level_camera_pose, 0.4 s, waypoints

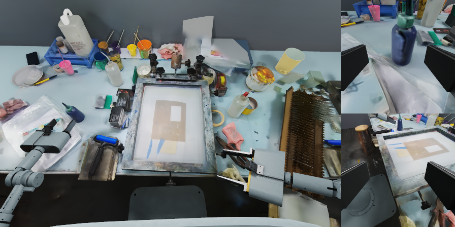R 200 592 124, -80 50 32, 37 0 93, 87. L -524 736 356, 3 42 91, 100 0 -3, 88. Base. Head -2 61. Camera 827, 1 87 49, 100 -1 0
R550648281420550532537500593087 L369684339503542591600500497088 B500500500 E500500

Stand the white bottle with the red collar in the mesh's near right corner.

R566663303446568549570504571088
